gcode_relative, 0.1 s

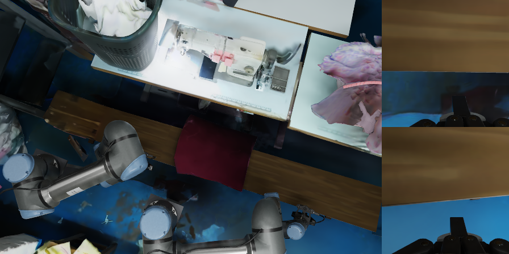R 261 -1030 412, 35 -40 -85, -5 -91 41, 0. L 205 -82 413, 25 -11 -96, 9 -99 14, 0. Camera 170 -370 2155, 19 7 -98, 36 -93 0

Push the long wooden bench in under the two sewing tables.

T1 G91 G1 X-1.4 Y3.7 Z-0.8 A1.4 B-2.6 C-0.2 S0.1
